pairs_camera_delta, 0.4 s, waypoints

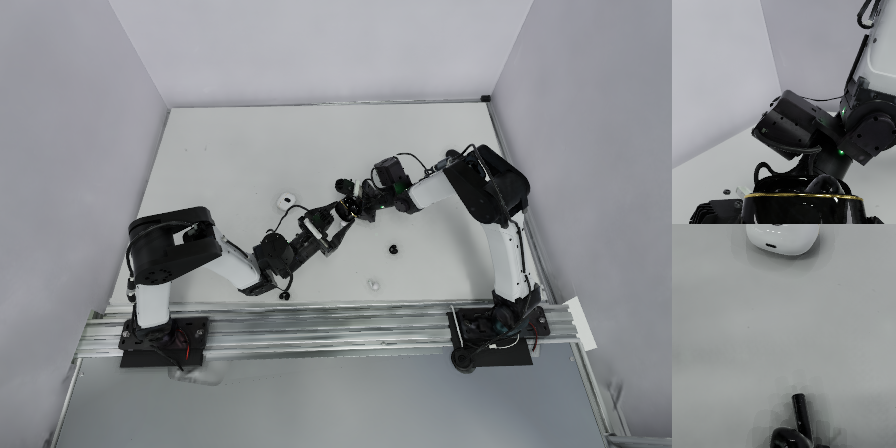R 23 -47 1017, -82 18 54, 13 -87 48, 30. L 13 -21 815, 74 -63 22, 67 73 -16, 54. Camera 876, -2 -49 -87

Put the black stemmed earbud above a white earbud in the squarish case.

R: position x=-7 y=-3 z=+3 rotation rx=-0.1 ry=+1.3 rz=+0.8 grip=+1 | L: position x=+0 y=+0 z=+0 grip=-11
